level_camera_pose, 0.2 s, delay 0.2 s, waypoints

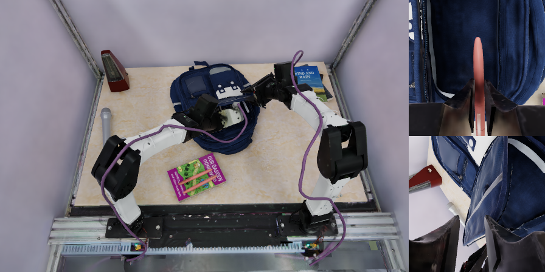R 134 800 617, -47 66 59, 41 75 -52, 29. L 16 849 521, 53 69 49, 28 41 -87, 11. Camera 978, -3 88 48, 100 4 0
R534700404453566559541575448029 L504712380553569549528541413011

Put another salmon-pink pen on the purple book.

R534700405453566559541575449030 L500708370556568548534534412000
